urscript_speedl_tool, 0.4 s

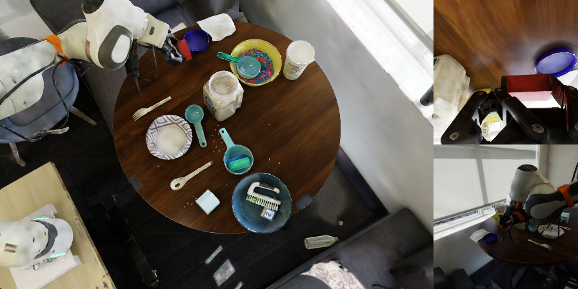R -118 863 581, 46 87 19, -31 -4 95, 61. Camera 968, 0 96 29, 100 0 0

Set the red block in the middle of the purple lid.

speedl(in_tool([-0.029, 0.119, 0.116, -0.02, -0.04, -0.13]), a=5)
rq_move(194)
